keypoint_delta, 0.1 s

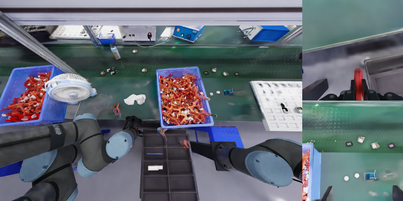R 543 211 245, 2 87 49, 100 -2 0, 88. L -115 618 27, -1 98 19, 98 5 -20, 13. Camera 648, -1 93 37, 100 1 0

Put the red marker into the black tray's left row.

R500500500496500500505500500 L535530417494500497528500509
